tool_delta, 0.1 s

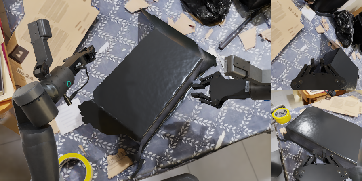R 154 797 270, -85 52 12, 13 -2 99, 14. L -127 791 384, 29 59 75, 87 -49 5, 15. Camera 959, 0 95 32, 100 0 0

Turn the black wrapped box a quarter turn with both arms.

R498484514510497495494 L490512515495494495494
